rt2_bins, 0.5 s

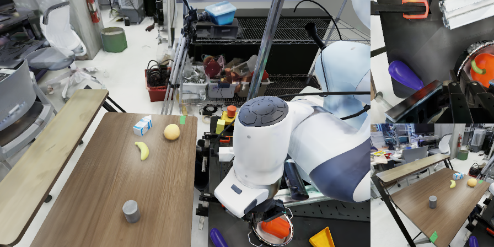R 225 229 92, -16 5 -99, -99 -2 16, 8. Camera 361 471 626, 10 -73 -67, -99 -13 0

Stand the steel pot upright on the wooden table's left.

0 210 140 141 128 127 147 255
